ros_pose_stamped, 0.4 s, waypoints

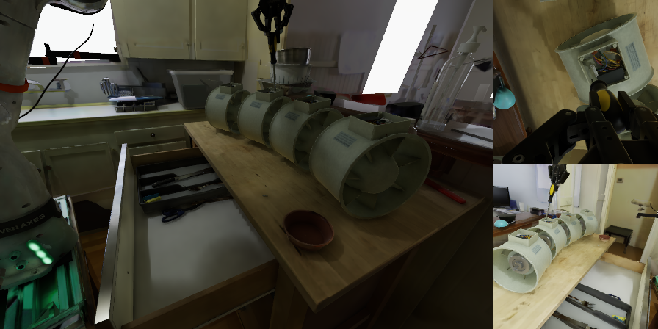R 726 -61 390, 26 5 -96, -88 42 -22, 25. Camera 141 -597 321, 60 66 -45, 75 -66 3
pose: {position: {x: 0.7257, y: -0.0613, z: 0.3901}, orientation: {x: -0.534, y: 0.834, z: -0.052, w: 0.125}}
gripper: {position: 0.0250}

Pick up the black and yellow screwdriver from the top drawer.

pose: {position: {x: 0.7239, y: -0.0616, z: 0.3955}, orientation: {x: -0.535, y: 0.834, z: -0.053, w: 0.124}}
gripper: {position: 0.0000}
